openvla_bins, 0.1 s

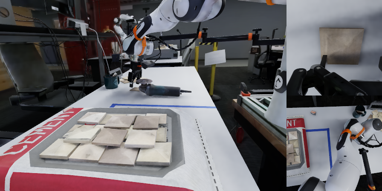R -59 -66 1107, -10 92 37, -42 30 -86, 88. Camera 310, -6 -95 -31

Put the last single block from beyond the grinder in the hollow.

130 130 130 128 128 128 255
